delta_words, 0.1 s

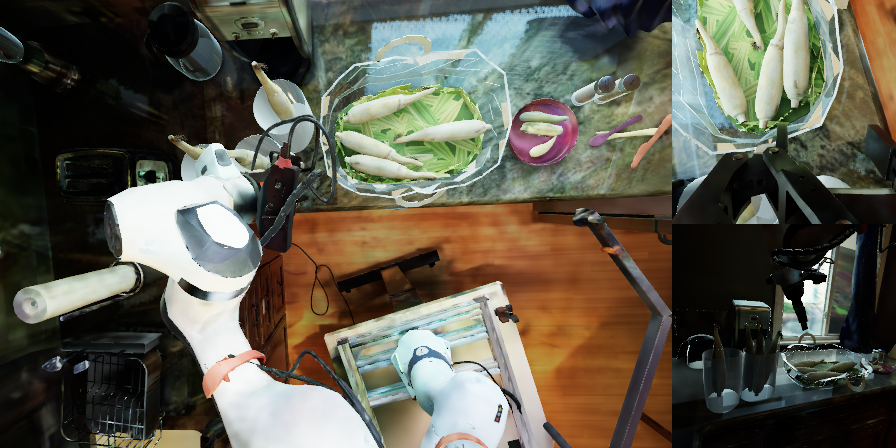R -107 576 49, 47 85 22, -18 34 -92, 58. Camera 1066, -7 100 -6, 100 7 0

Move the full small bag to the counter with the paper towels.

R left 3 down 11 away 38 tipnear 1 cw 11 tipleft 9 close 1
